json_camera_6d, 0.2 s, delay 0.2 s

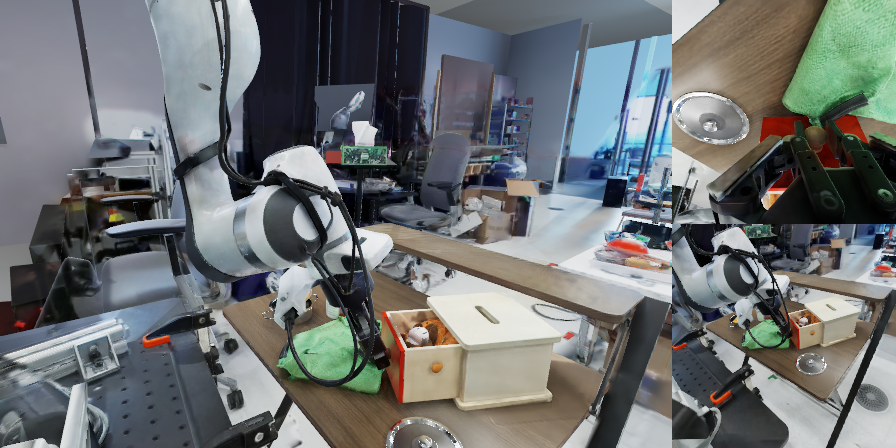R 68 209 542, 38 89 24, -10 -22 97, 24. Camera 387, 0 -97 -24
{"arm": {"position": [0.068, 0.209, 0.542], "rotation": [-0.918, 0.396, -0.005, -0.098, -0.216, 0.971], "gripper": 0.024}}

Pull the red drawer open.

{"arm": {"position": [0.049, 0.207, 0.541], "rotation": [-0.925, 0.380, 0.015, -0.084, -0.243, 0.966], "gripper": 0.000}}
